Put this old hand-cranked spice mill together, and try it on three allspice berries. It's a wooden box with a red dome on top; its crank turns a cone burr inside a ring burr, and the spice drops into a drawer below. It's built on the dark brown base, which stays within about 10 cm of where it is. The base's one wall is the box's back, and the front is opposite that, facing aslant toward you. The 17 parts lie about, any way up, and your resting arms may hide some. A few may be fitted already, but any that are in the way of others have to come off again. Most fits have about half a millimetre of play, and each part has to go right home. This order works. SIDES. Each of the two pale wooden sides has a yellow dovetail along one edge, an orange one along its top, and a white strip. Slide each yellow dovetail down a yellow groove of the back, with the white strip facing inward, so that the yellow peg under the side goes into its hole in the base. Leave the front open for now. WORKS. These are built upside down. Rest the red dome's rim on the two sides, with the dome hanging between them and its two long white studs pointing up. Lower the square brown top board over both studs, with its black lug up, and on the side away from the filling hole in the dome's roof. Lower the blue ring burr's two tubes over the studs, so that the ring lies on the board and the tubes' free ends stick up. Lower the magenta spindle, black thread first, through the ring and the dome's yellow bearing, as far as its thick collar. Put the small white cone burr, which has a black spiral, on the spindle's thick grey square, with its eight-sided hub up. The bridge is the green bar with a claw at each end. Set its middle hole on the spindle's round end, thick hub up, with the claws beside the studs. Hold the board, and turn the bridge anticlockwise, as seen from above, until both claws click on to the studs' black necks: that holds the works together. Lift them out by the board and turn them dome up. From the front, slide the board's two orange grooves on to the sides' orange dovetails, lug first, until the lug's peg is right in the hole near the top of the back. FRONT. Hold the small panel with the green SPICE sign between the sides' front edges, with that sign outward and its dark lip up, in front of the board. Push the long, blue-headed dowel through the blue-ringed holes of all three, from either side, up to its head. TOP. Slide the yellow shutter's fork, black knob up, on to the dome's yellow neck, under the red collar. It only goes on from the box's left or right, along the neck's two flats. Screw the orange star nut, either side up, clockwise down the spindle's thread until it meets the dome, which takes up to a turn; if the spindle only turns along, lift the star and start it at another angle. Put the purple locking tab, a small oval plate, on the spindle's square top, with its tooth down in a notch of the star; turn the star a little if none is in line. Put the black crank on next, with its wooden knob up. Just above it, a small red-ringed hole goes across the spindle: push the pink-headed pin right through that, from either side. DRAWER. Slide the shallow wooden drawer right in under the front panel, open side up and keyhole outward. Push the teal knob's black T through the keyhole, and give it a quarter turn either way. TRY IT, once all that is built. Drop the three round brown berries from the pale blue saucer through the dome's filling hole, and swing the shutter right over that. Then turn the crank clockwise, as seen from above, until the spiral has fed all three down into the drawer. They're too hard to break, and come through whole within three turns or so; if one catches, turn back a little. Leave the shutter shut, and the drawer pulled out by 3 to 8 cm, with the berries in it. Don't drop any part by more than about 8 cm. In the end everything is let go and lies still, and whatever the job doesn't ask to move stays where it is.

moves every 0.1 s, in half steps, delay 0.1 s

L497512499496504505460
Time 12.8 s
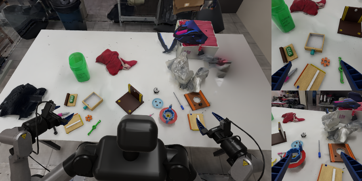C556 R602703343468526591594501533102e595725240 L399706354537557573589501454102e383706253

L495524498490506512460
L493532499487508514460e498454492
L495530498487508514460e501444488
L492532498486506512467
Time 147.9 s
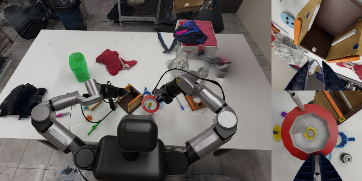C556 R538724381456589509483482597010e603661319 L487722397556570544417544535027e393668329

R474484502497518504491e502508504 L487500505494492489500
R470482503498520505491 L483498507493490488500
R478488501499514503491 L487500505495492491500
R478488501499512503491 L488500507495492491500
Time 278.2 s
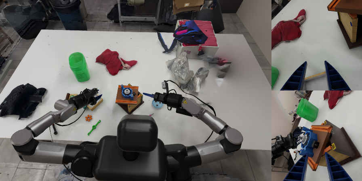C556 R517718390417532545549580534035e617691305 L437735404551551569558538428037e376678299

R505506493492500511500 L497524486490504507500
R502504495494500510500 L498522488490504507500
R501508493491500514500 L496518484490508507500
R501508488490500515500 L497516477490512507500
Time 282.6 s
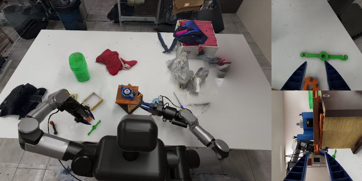C556 R508729376406501534501600499035e613721298 L427750354553582476454504411037e381671309

L498502492496506500500
L499502489496506500500
L499502489
L497500490497506499500
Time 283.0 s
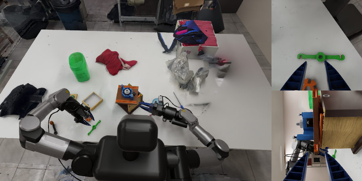C556 R508729376406501534501600499035e613721298 L427750352552581472450503414037e382670311

L496500488497508499500
L497502490498506501500
L499502489497504499500
L500502491
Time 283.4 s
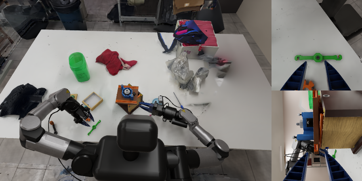C556 R508729376406501534501600499035e613721298 L427750350551580469446502416037e382670312

L499500494
hold
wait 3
L502508499
L504514498501502502500
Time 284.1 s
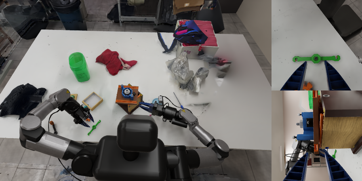C556 R508729376406501534501600499035e613721298 L426751349551580468446501416037e382670312

L505516497
L505514497
L504514495
L504512495
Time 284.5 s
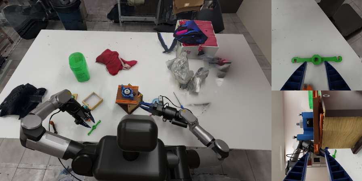C556 R508729376406501534501600499035e613721298 L427753349550580468445501416037e382670313

L504512498
L502510499
L502508499
L504508498
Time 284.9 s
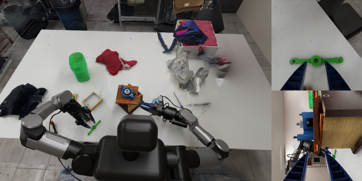C556 R508729376406501534501600499035e613721298 L428755349550581468445501416037e382670313

L505508497
L505508497
L505508497e507492510
L505508497e507492510
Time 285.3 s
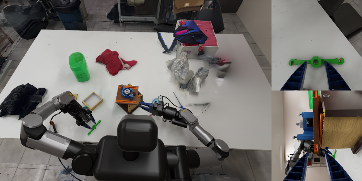C556 R508729376406501534501600499035e613721298 L428757348550581468445501416037e383670314

L505506497
L505506497
L505508497
L504506498
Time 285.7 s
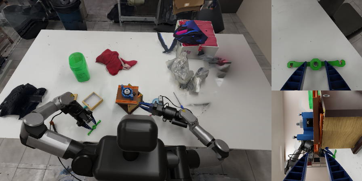C556 R508729376406501534501600499035e613721298 L429758348550581468445501416037e383669314

L504504498
hold
L502502499498502501462
L500500500498502501462
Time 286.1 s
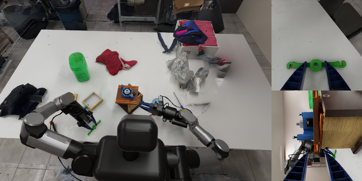C556 R508729376406501534501600499035e613721298 L430759347550580468445501417030e383669315

L501500502500500500477
L500500500500500500477
L500500500500500500477
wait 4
L502468504
L505438504501496502490
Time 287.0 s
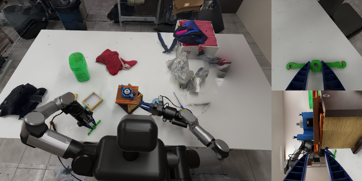C556 R508729376406501534501600499035e613721298 L430758347549580467445500417024e384669315

L519414519504490503490
L533404528505484502490
L547404541505480502490
L554408546505478502490
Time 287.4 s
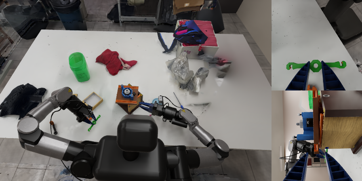C556 R508729376406501534501600499035e613721298 L434741351551581472454499411024e382667310

L562414553504478503490
L566420556504476503490
L570426560504476503490
L573430561504476500490
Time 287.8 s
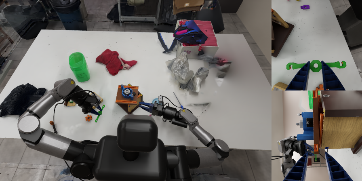C556 R508729376406501534501600499035e613721298 L447725361553583483471499404024e387661313

L575434564504476500490
L575438564503476501490
L554458546503484501490
L531476524502492499490
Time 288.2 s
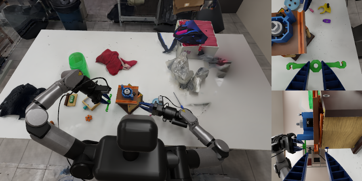C556 R508729376406501534501600499035e613721298 L461712373555583493487500401024e397652318

L520484517500494500490
L521484518500494500490
L522484520502492499490
L521486518502492499490
